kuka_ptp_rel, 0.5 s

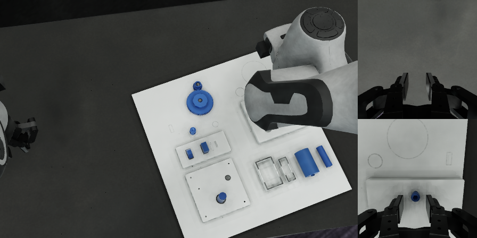R joints -4 16 2 -140 -1 157 -56, 485 -260 50, 0 0 -100, 18 -98 0, 32. L joints 14 -10 -9 -148 -2 139 -48, 430 290 181, 0 0 -100, 18 -98 0, 26. Camera 157 26 1007, 31 -6 -95, -18 -98 0

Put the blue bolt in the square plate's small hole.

R: PTP_REL {A1 0.02, A2 0.16, A3 -0.02, A4 0.10, A5 0.01, A6 0.05, A7 -0.02}
R: GRIP(32.0)
L: GRIP(26.2)
